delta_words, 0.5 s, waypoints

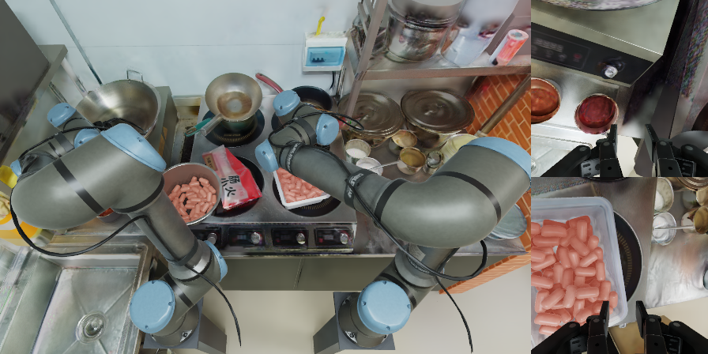R 162 864 621, 39 92 1, 92 -39 6, 35. L -525 918 650, 25 97 8, 91 -26 32, 35. Camera 1183, -1 84 55, 100 2 0

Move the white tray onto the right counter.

R left 159 down 52 near 5 tipaway 2 ccw 10 tipright 5 close 1 L right 0 close 1
